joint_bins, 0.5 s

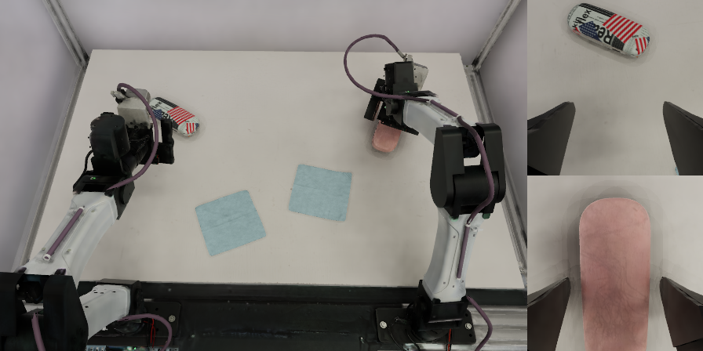R joints 6 120 85 -18 17 22, 506 -291 38, 61 -25 -75, -38 -93 0, 84. L joints -3 64 37 5 3 2, 356 285 155, 89 -9 -45, -10 -99 0, 85. Camera -176 17 938, 49 2 -87, 3 -100 -1

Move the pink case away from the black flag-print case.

128 96 118 123 120 113 255 128 128 128 128 128 128 255
